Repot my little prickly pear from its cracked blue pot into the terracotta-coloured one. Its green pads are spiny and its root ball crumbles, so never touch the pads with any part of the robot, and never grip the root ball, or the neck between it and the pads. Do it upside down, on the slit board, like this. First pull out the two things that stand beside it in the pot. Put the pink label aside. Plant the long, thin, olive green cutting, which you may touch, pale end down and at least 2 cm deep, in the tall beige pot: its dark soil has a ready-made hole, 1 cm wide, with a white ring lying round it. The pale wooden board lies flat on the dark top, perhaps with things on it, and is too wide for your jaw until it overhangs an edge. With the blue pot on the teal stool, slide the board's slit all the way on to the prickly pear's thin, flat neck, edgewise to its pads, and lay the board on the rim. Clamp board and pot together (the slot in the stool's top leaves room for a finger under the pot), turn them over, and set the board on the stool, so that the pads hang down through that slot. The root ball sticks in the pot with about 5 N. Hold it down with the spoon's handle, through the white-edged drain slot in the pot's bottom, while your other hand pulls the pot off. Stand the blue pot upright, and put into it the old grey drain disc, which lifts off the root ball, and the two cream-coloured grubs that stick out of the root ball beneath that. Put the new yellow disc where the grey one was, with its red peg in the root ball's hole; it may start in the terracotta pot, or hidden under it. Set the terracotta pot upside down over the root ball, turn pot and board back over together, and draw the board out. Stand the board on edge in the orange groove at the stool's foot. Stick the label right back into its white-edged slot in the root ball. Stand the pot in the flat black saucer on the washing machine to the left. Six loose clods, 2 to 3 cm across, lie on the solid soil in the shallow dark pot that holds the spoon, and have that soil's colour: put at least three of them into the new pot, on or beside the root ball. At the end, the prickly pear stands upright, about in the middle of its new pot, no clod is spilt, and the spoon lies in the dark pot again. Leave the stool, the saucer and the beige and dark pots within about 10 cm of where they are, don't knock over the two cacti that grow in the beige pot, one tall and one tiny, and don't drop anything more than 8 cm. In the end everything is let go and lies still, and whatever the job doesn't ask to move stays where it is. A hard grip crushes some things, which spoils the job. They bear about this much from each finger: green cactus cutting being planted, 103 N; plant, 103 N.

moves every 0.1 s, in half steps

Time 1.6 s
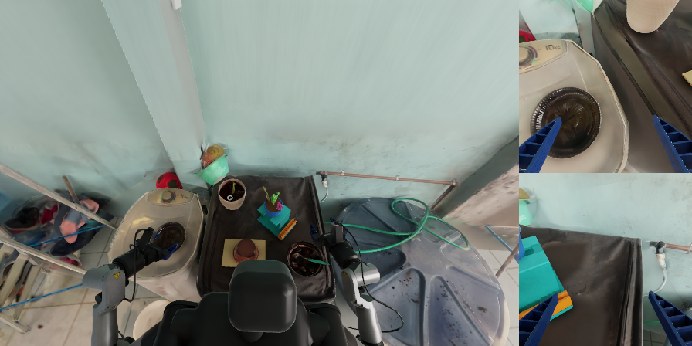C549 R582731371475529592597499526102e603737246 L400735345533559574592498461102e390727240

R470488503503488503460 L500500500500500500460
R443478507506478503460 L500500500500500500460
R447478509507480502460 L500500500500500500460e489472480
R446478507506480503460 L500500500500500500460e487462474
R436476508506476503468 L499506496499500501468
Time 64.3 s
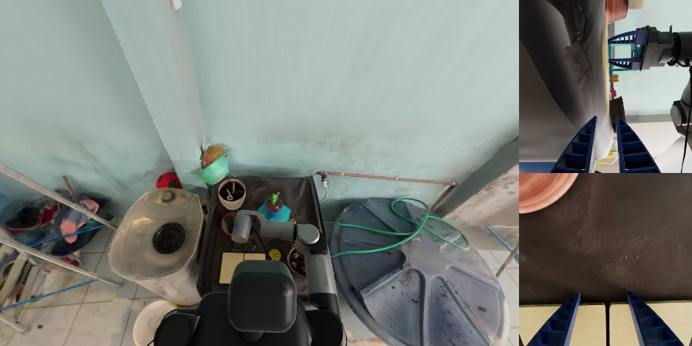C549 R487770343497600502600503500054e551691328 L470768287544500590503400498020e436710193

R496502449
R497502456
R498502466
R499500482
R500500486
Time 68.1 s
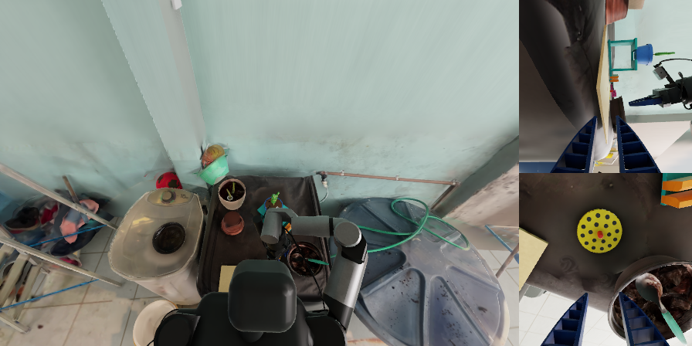C549 R536751330520597491576490564035e578664320 L470768287544500590503400498020e436710193

R527492491496492498500e517488489
R511498497e509494495
hold
hold
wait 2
R508498500499496499500e506500497
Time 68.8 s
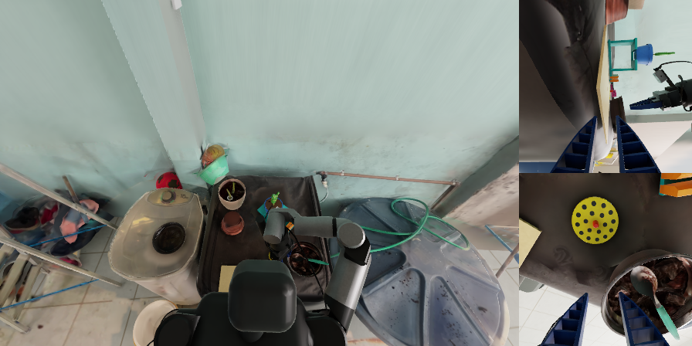C549 R539751330521597490574490566035e580662319 L470768287544500590503400498020e436710193

R531496504496488496500e513498493
R562490507493478490500e522494488
R588486508491470484500e529492484
R599482505486466483500e533492480
R605480500483464483500e535494478
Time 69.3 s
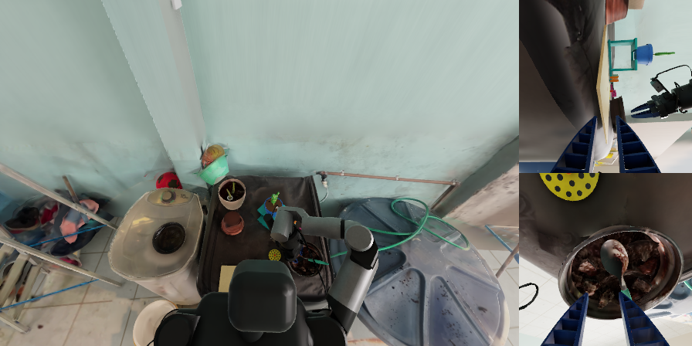C549 R557747331534593488553491585035e586661316 L470768287544500590503400498020e436710193

R601478496482466484500e535494478
R588478491481472485500e530494480
R568480493485478487500e522496485
R543488495490488493500e513498490
R517496498e506498494
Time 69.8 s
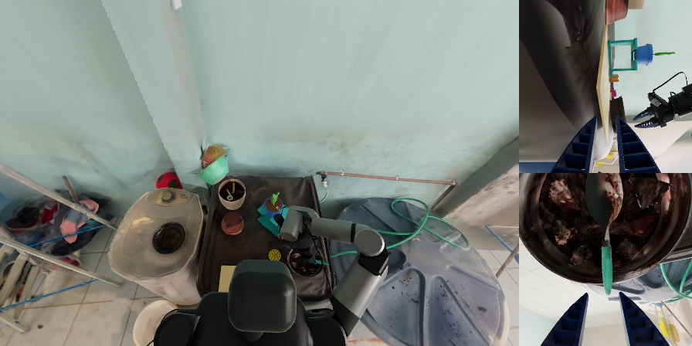C549 R574743329546587484534499594035e592660312 L470768287544500590503400498020e436710193

R506498500
hold
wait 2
R506518503503498509500
R510534505504496516500
R508526500503498511500
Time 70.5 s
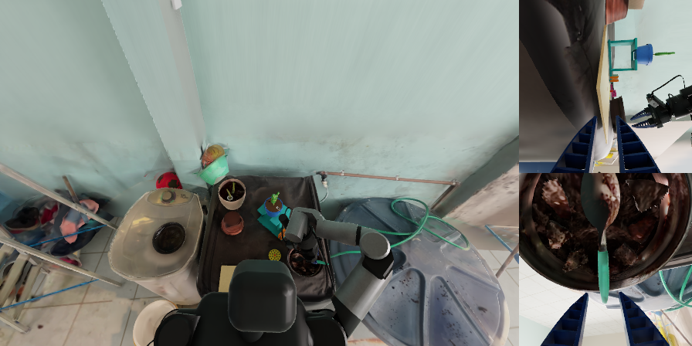C549 R576747330541590487532500595035e596661309 L470768287544500590503400498020e436710193

R507522499500498506500
R506524500500498506500
R506522497501498504500
R504514499
R504512499
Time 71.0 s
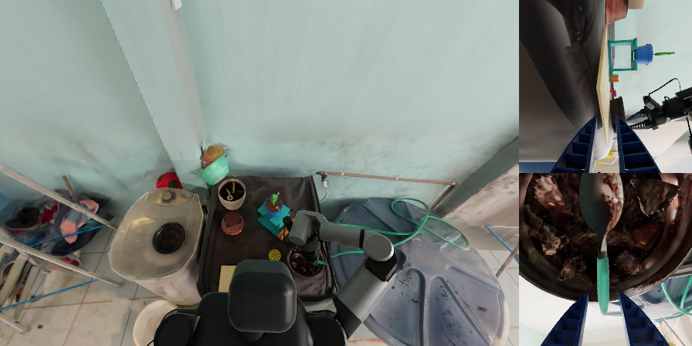C549 R577751330538592488531500595035e598662308 L470768287544500590503400498020e436710193

R506514497
R506516497
R506516497
R503512497
R501506499499500501465
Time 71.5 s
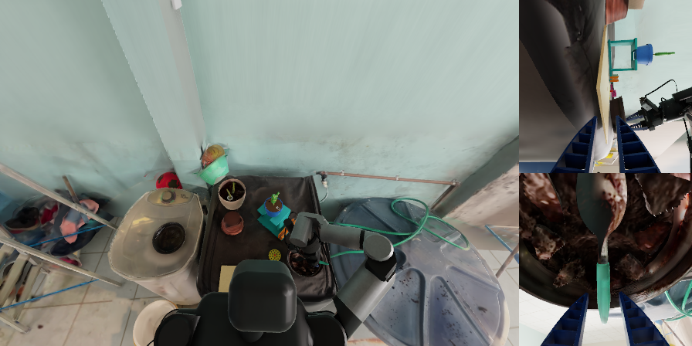C549 R579754330538592488530500595027e599663308 L470768287544500590503400498020e436710193

R500504500500500503465
R500502500501502501480
R499502499500500500488
R499502501500500500488
R499502501500500500488
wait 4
R500454500
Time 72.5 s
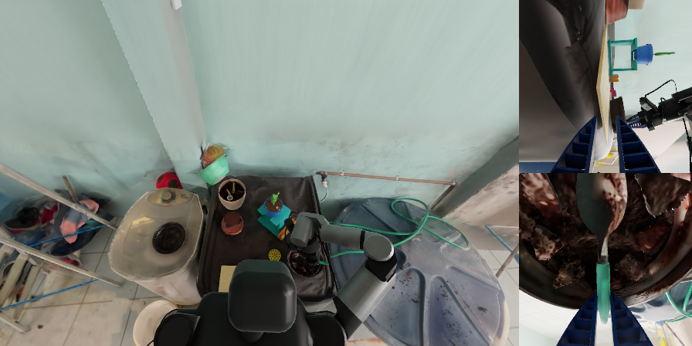C549 R579753329537592487531501595013e599663307 L470768287544500590503400498020e436710193

R500410500
R498432507
R497478506
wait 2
R499500499e500500500
R490502501500498503490e501506501
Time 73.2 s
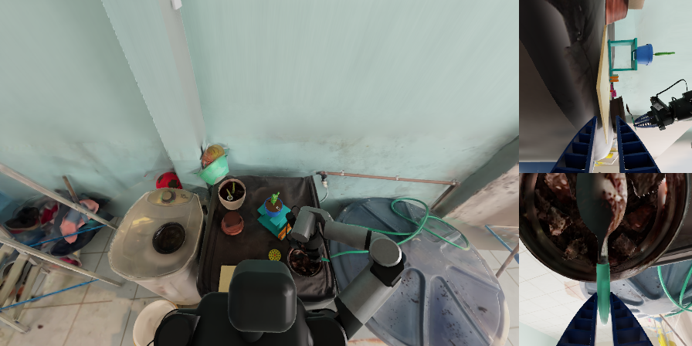C549 R578744330537592488531500595013e600660305 L470768287544500590503400498020e436710193

R476508504500496508490e504512504
R463512508501496513490e504520507
R452516510501494518490e505526509
R442518511502494523490e508534509
R435518512502496526490e511540509
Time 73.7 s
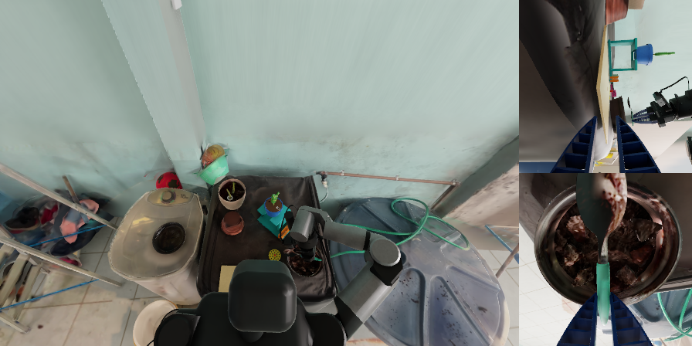C549 R567747332523597490526504596013e602666307 L470768287544500590503400498020e436710193

R429516512503496530490e510544507
R426512515505498531490e513546505
R426506515505500534490e516550502
R427500516506502536490e517554498
R434494521506504536490e519556493
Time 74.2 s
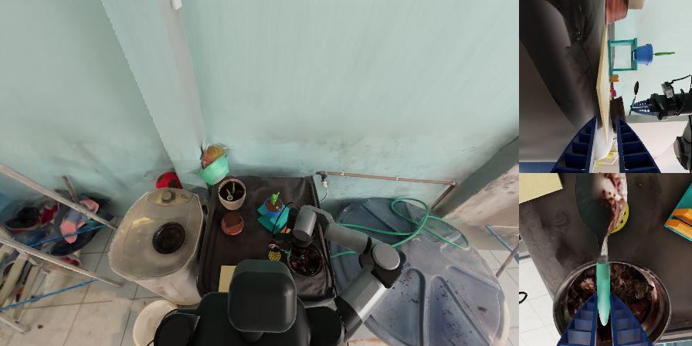C549 R548748336494600495524506597013e605678307 L470768287544500590503400498020e436710193

R439488522506508536490e517556489
R448482527508512537490e520556484
R461476529509512536490e520554478
R475474532509514533490e520550475
R484472535508516531490e519546474
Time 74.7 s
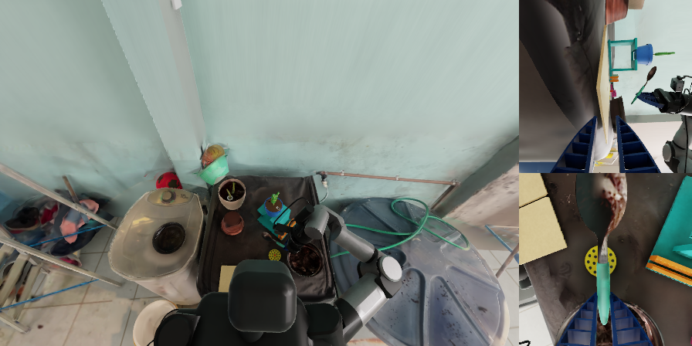C549 R537743343464593504532508595013e610691302 L470768287544500590503400498020e436710193

R493472534508518528490e518542472
R503474533508518523490e516538471
R509476530508518520490e513532473
R512478527507516519490e512526475
R515482522505514514490e509520478
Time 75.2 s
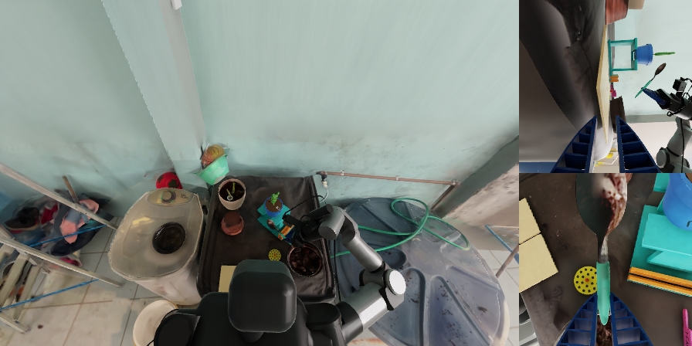C549 R538737350449584517543509590013e614699296 L470768287544500590503400498020e436710193

R514488517504510510490e507516485
R508492512503506506490e503508492
R504496504e500504497
hold
hold
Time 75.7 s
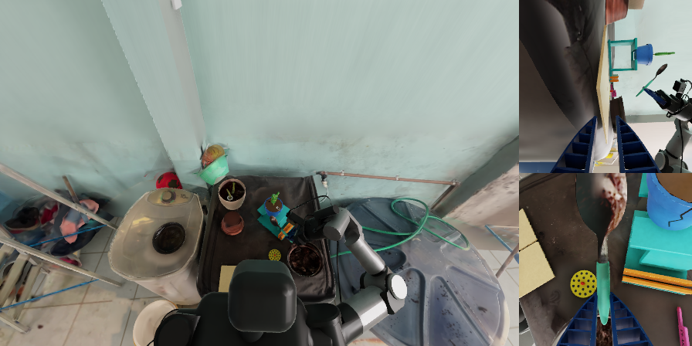C549 R540735352446582520546509588013e614702293 L470768287544500590503400498020e436710193

hold
hold
R496498501503500503490e499506499
R484490507507500513490e499522490
R474478513513504526490e502542476
R477466522517508536490e502558459
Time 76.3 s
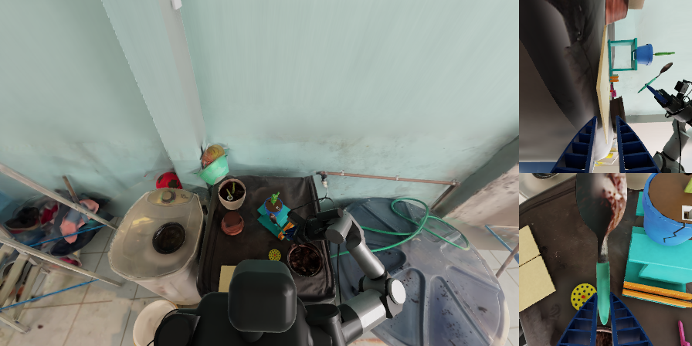C549 R536732354437573527547509588013e615707289 L470768287544500590503400498020e436710193

R492454527523514542490e503568442
R520444533529524542490e501572422
R551440534532532539490e498568408
R580440532532536533490e496560399
R600448524529540525490e493546399
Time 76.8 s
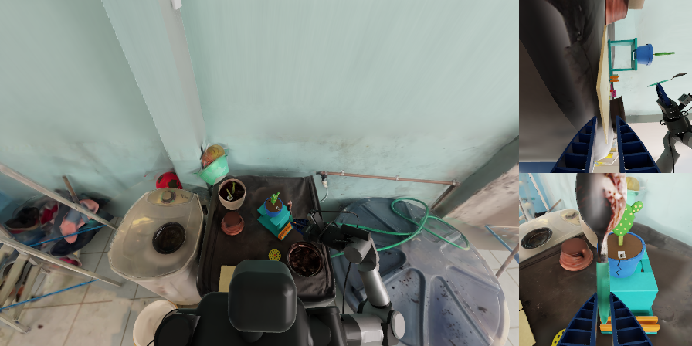C549 R546716363428537559565504576013e614723271 L470768287544500590503400498020e436710193

R606458513525538518490e490534408
R592470504520530509490e489522425
R559482502511520506490e493510455
R524492499504508502490e498504480
R504500499
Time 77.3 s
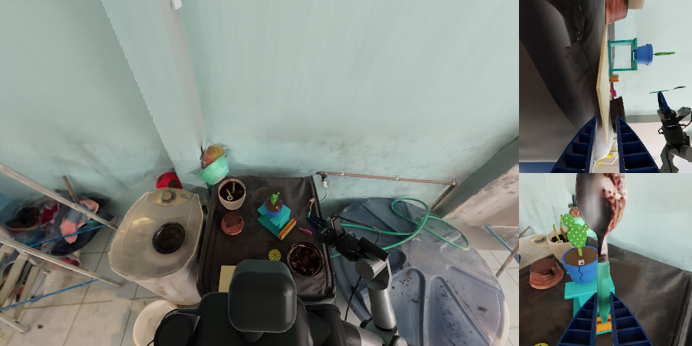C549 R562711364439525575578500563013e612727257 L470768287544500590503400498020e437711194

hold
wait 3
L513504507503500500500
L526508516506500500500
L532508522507498499500
L531508521506498500500
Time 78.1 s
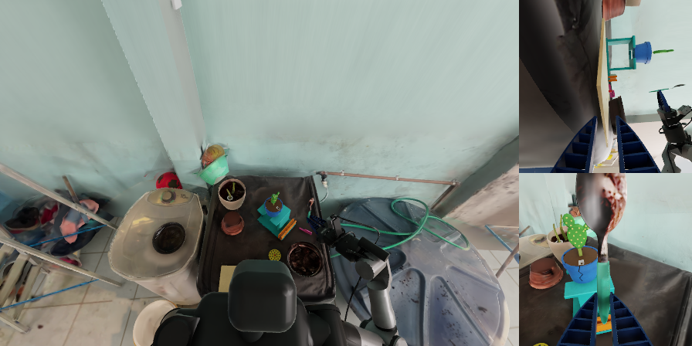C549 R562711364439525575578500563013e612727257 L475769290544496590503400494020e439715195

L519506512e496516507
L515504513e488516508
L517506515501500499500
L515502516
L510502510
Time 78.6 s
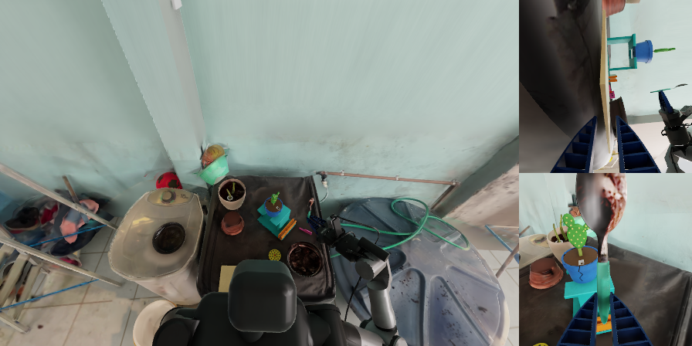C549 R562711364439525575578500563013e612727257 L478770294543495590503400493020e439719196

L507500510
L505500511e484510507
L505498511e481510507
L508498509
L507496510
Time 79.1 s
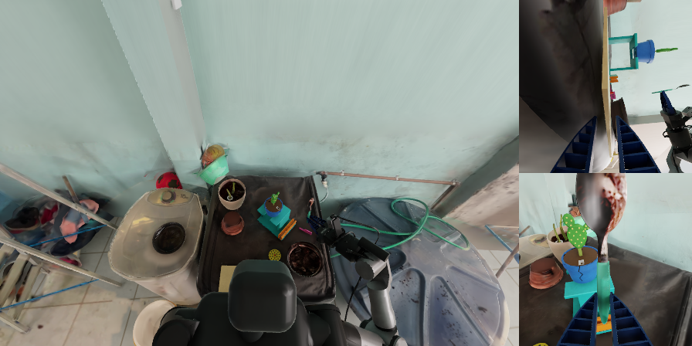C549 R562711364439525575578500563013e612727257 L480770296543495590503400493020e437720197

L504498510
L504498510
L504498507501500499480
L503498503501500499480e491504503
L501498501500500500492e491502503
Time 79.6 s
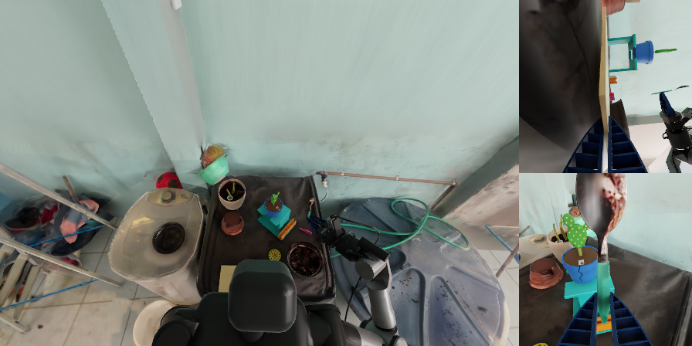C549 R562711364439525575578500563013e612727257 L480770298543494590503400492004e436721198

hold
hold
hold
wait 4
L498456504502506496497
L498412510502510493497
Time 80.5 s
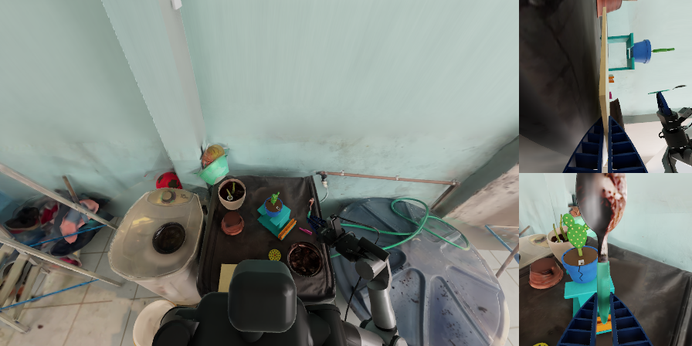C549 R562711364439525575578500563013e612727257 L480764299546494589501400492004e432719198

L497400523503520489497
L495410535503528486497
L496418548507534487497
L501420554512534489497
L504428562512534492497
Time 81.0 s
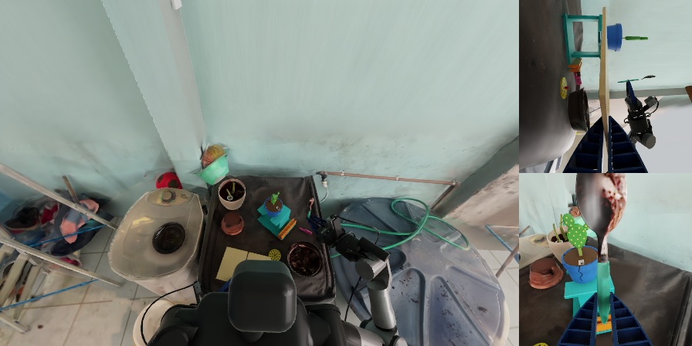C549 R562711364439525575578500563013e612727257 L480743309566484574487401491004e409718209

L507432568513536493497
L510444568513532496497
L512456565511528500497
L511466558510524502497
L511468561510522502497e469522598
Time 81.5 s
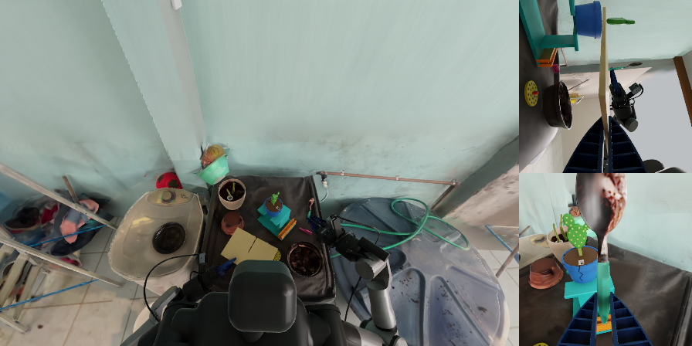C549 R562711364439525575578500563013e612727257 L482731325582478553481403488004e392726236

L512472565508520503497e476518603
L514470567510520505497
L510480540506512503497
L512484541504508504497
L517484556501512507497
